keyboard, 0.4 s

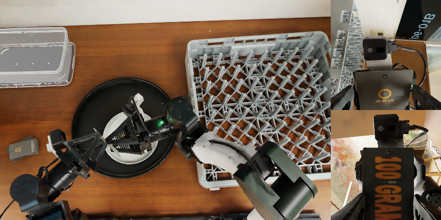R -142 656 174, -94 -3 -34, 1 99 -11, 48. L -177 659 182, 69 0 72, -6 -100 5, 60. Camera 900, -2 93 37, 100 2 0

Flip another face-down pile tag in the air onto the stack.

R> d4 f1 w8 e1 x4 L> a12 r4 s2 i3 q5 j2
